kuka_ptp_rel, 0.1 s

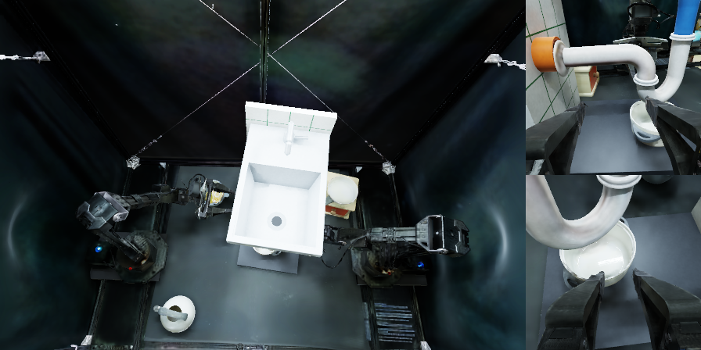R joints -12 -16 60 2 -13 -1, 74 -104 125, 18 83 -53, 98 -21 0, 27. L joints 53 1 53 63 -73 -31, 170 105 200, -10 -100 0, -100 10 0, 59. Camera -219 2 1236, 44 -1 -90, 2 -100 2

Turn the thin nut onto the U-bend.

R: GRIP(27.6)
L: GRIP(59.8)
